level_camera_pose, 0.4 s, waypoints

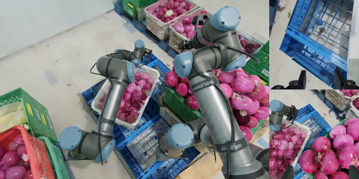R 275 580 564, 0 89 46, 100 0 0, 88. L 72 1155 1019, 15 93 34, -38 37 -85, 50. Camera 1496, -1 87 50, 100 1 0
R569645391500589546600500500088 L518789505515593534462537415050

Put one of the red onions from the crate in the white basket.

L518781505515593534462537416050
